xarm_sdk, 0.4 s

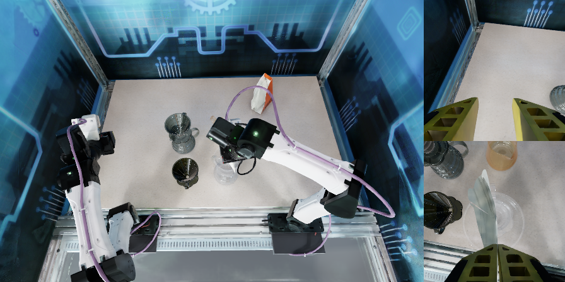R 189 -68 246, 38 10 -92, 18 -98 -3, 0. L 249 372 268, 81 15 -57, 17 -98 0, 35. Camera -157 -12 941, 49 2 -87, -1 -100 -2
right.set_servo_cartesian([188.5, -68.1, 246.5, -178.0, -23.0, 9.5])
right.set_gripper_position(0)
left.set_servo_cartesian([249.2, 372.1, 268.2, -179.6, -55.3, 9.6])
left.set_gripper_position(320)

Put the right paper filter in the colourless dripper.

right.set_servo_cartesian([189.9, -65.8, 248.6, -176.4, -23.1, 9.4])
left.set_servo_cartesian([249.0, 371.8, 268.3, -179.5, -55.3, 9.6])
left.set_gripper_position(329)
